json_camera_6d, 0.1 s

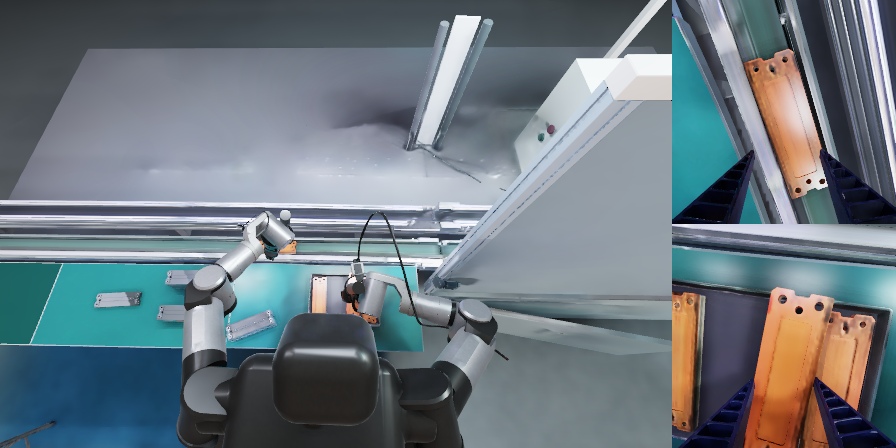R 71 259 1170, -15 16 98, 98 -9 16, 56. L -238 91 1262, -20 24 95, 30 -91 29, 64. Camera 1222, -2 -43 -90
{"right": {"position": [0.071, 0.259, 1.170], "rotation": [-0.113, -0.983, 0.143, 0.983, -0.089, 0.163], "gripper": 0.056}, "left": {"position": [-0.238, 0.091, 1.262], "rotation": [-0.934, -0.343, -0.104, 0.301, -0.908, 0.293], "gripper": 0.064}}

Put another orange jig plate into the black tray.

{"right": {"position": [0.066, 0.262, 1.168], "rotation": [-0.147, -0.980, 0.133, 0.976, -0.123, 0.178], "gripper": 0.016}, "left": {"position": [-0.240, 0.087, 1.266], "rotation": [-0.940, -0.326, -0.105, 0.284, -0.913, 0.293], "gripper": 0.065}}
